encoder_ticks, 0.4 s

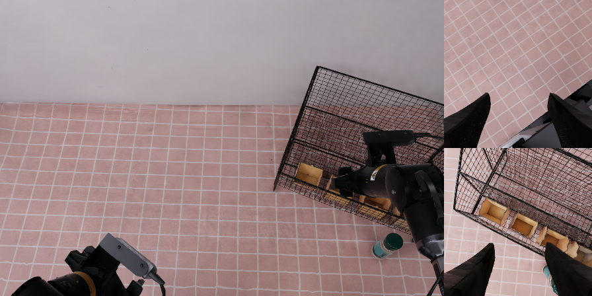R joints 3 79 -67 -1 56 1, 334 -267 213, 40 3 -92, 7 -100 0, 60. L joints -37 48 -44 0 63 0, 155 185 201, 36 -21 -91, -59 -80 -5, 70. Camera 18 8 939, 47 0 -88, 0 -100 1
2085,2952,1288,2041,2688,2055,60,1632,2597,1549,2046,2770,2049,70

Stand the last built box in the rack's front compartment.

2078,2944,1286,2053,2696,2042,60,1632,2597,1549,2046,2770,2049,70
